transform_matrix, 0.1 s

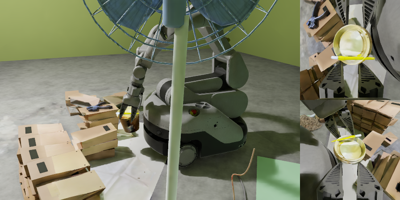R 387 -157 282, 33 39 -86, 77 -64 0, 62. L 470 -30 273, 21 -23 -95, -87 40 -29, 62. Camera 862 1410 936, -33 -88 -34, -93 36 0
right matrix: 0.548 0.771 0.326 0.387 0.664 -0.637 0.391 -0.157 0.509 0.003 -0.861 0.282; gripper: 0.062
left matrix: -0.448 -0.870 0.207 0.470 -0.886 0.401 -0.233 -0.030 0.119 -0.288 -0.950 0.273; gripper: 0.062

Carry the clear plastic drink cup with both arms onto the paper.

right matrix: 0.542 0.775 0.326 0.392 0.665 -0.632 0.397 -0.146 0.514 0.002 -0.858 0.284
left matrix: -0.454 -0.867 0.206 0.473 -0.883 0.406 -0.236 -0.022 0.121 -0.289 -0.950 0.274; gripper: 0.063
